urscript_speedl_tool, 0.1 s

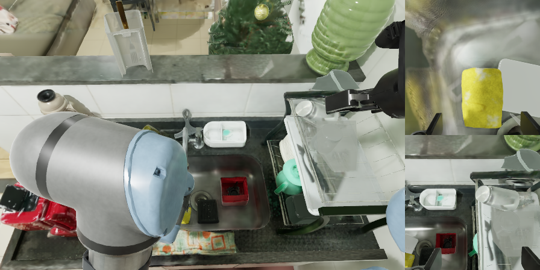R 301 354 299, 1 87 49, 100 -2 2, 88. L -94 928 254, -14 99 2, 14 0 99, 87. Camera 901, 1 84 55, 100 -1 0

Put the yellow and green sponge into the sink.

speedl(in_tool([0.000, 0.000, 0.000, 0.00, 0.00, 0.00]), a=5) # right
rq_move(0) # right
speedl(in_tool([0.009, -0.010, -0.059, 0.00, 0.00, 0.00]), a=5) # left
rq_move(0) # left
